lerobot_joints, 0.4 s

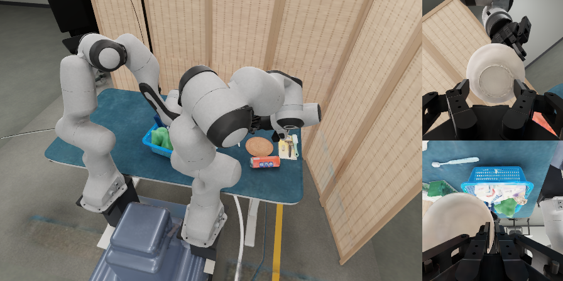R joints -4 -23 -40 -150 35 97 0, 312 -322 289, 15 83 -53, -99 16 -2, 6. L joints -7 18 -29 -136 -122 106 157, 372 -253 280, 1 -99 12, -76 -9 -64, 65. Camera -522 -440 1022, 67 22 -71, 31 -95 0
{"right_j1.pos": -4.2, "right_j2.pos": -22.7, "right_j3.pos": -40.1, "right_j4.pos": -149.7, "right_j5.pos": 34.6, "right_j6.pos": 97.4, "right_j7.pos": 0.0, "right_grip.pos": 7, "left_j1.pos": -7.2, "left_j2.pos": 17.6, "left_j3.pos": -28.7, "left_j4.pos": -136.5, "left_j5.pos": -122.2, "left_j6.pos": 105.5, "left_j7.pos": 156.8, "left_grip.pos": 76}

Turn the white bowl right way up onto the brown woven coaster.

{"right_j1.pos": -4.3, "right_j2.pos": -22.9, "right_j3.pos": -39.8, "right_j4.pos": -149.7, "right_j5.pos": 35.1, "right_j6.pos": 97.5, "right_j7.pos": 0.3, "right_grip.pos": 0, "left_j1.pos": -7.3, "left_j2.pos": 17.3, "left_j3.pos": -28.7, "left_j4.pos": -136.8, "left_j5.pos": -122.0, "left_j6.pos": 105.3, "left_j7.pos": 156.4, "left_grip.pos": 80}
